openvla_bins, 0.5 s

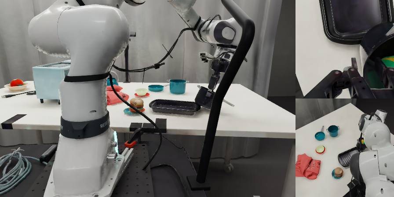R 295 -21 948, -30 93 21, 41 -8 91, 34. Camera 338, 0 -96 -28

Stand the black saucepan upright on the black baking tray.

128 129 128 128 128 128 100
